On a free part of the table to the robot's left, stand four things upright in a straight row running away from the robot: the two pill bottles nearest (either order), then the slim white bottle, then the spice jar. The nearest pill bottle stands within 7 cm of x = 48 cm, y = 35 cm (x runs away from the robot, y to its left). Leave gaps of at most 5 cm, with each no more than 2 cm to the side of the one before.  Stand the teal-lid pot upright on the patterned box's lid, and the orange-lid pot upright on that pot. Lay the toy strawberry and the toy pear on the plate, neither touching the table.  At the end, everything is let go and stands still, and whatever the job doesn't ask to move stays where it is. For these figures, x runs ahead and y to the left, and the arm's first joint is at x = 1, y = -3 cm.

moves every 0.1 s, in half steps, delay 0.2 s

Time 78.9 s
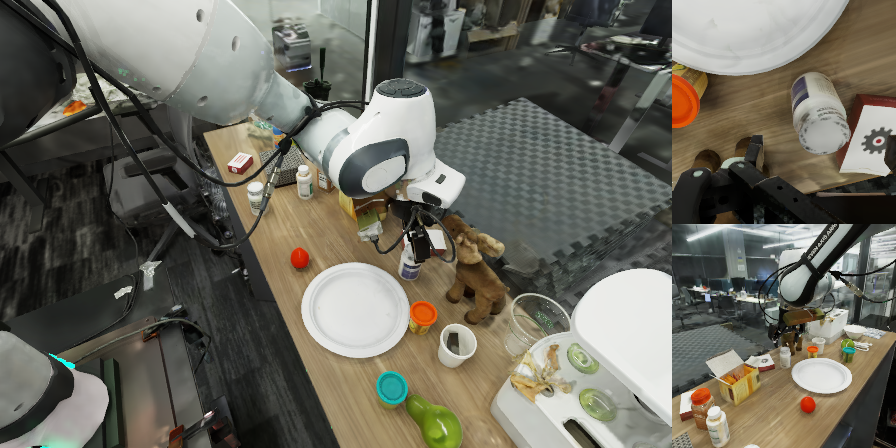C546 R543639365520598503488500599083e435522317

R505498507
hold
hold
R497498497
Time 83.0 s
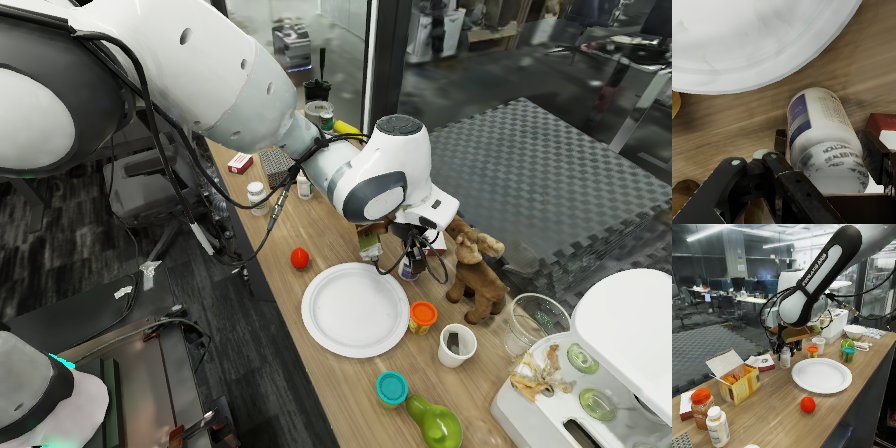C546 R544652366520598503488500599048e440529320

R497500499498500501460
R497500499498500501460
hold
hold
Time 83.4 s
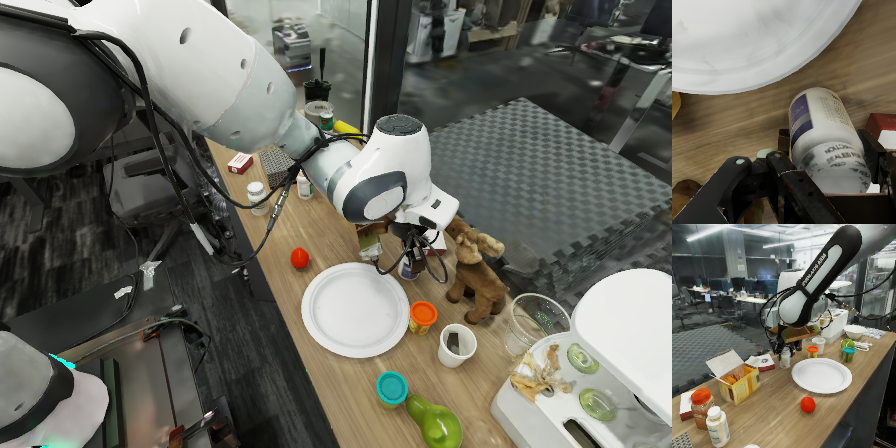C546 R544652366520598503488500599047e440529320

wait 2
R497474497500498500490
R497448497500496500490
R485422501500492500490
R474400505500488500490
R453398511500484500490
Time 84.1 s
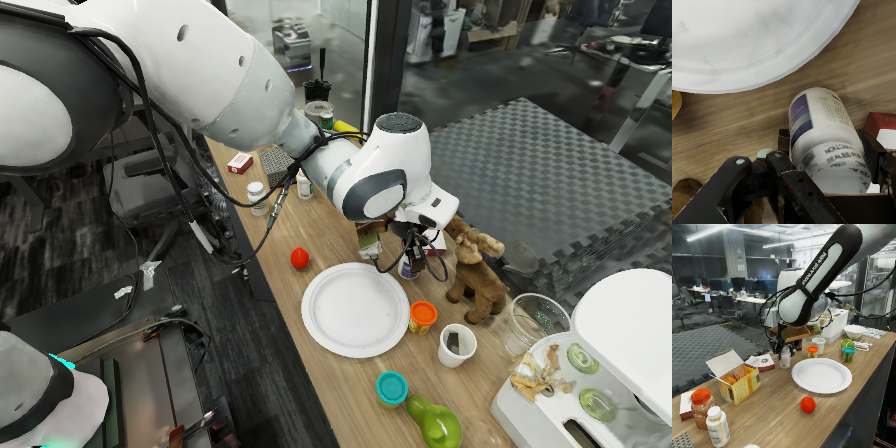C546 R544649366520598502489500599047e439527320

R433406514500480500490
R415424518500480500490
R405440520500478500490
R399456522500478500490
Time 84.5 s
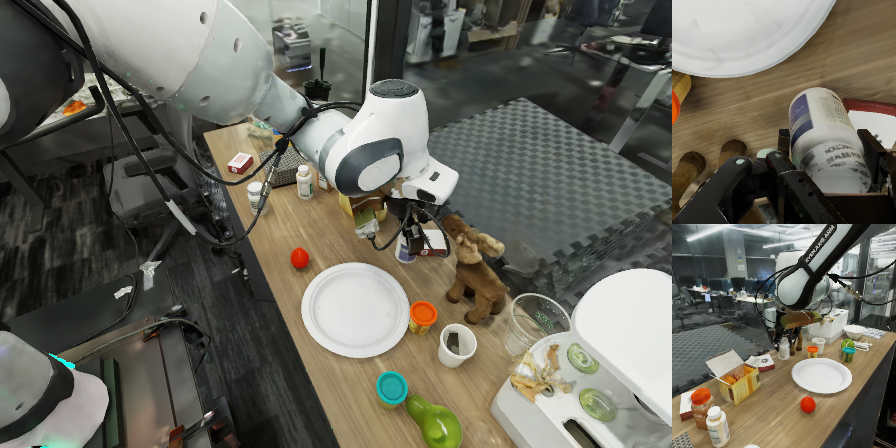C546 R539637369520598504484500599047e432520317

R397464522500478500490
R399472526500480500490
R403476531501480497490
R406482534501480497490
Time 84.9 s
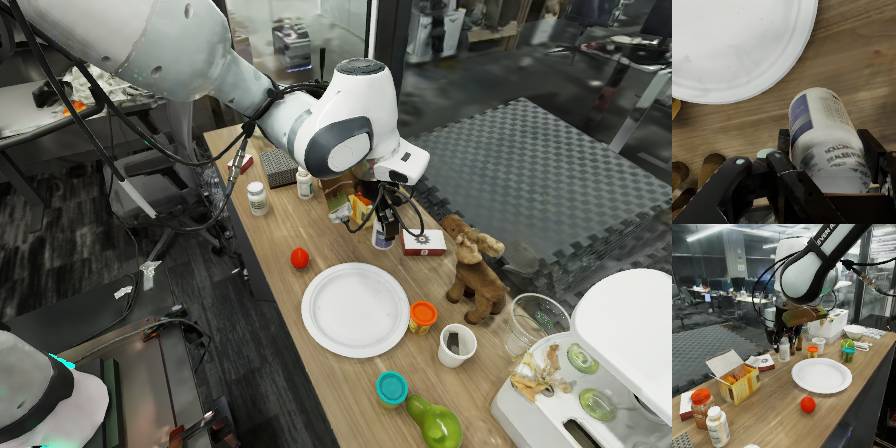C546 R525633374518598504476500597047e425514315

R412486538502482495490
R416488543504484494490
R419492546504484494490
R422494550506484494490
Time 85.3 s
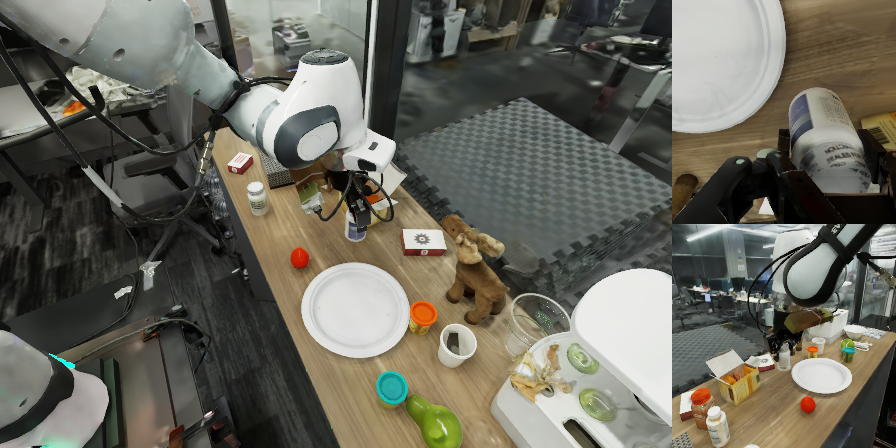C546 R511633380517599504468501595047e419511315

R425496553506486494490
R429498556506486494490
R430498559506486494490
R433500563506486494490
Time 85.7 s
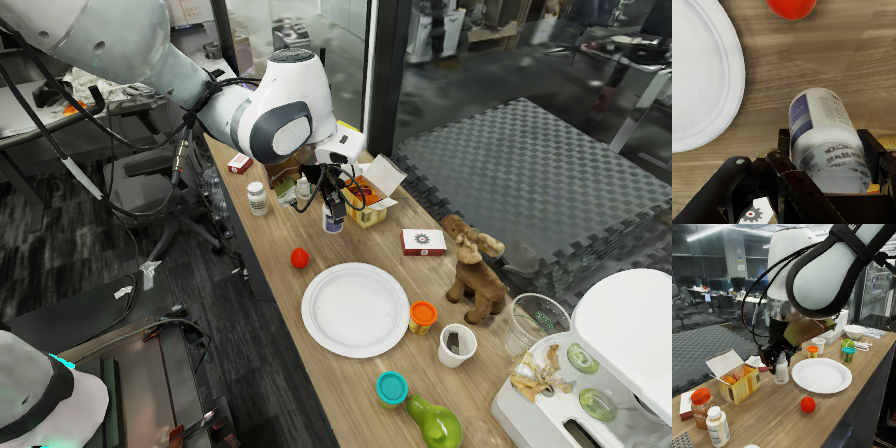C546 R499635387516599506461501592047e415510316

R436500564506486494490
R439502567506486494490
R442504570507486495490
R444506574507486495490
